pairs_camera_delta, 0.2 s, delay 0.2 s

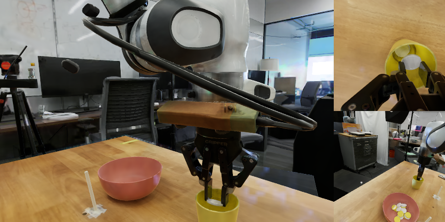R 90 152 376, 2 99 14, -84 -6 54, 28. Camera 296, -2 -99 -14

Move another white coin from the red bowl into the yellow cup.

position x=+1 y=+28 z=+4 rotation rx=+0.0 ry=-0.1 rz=+0.2 grip=-24
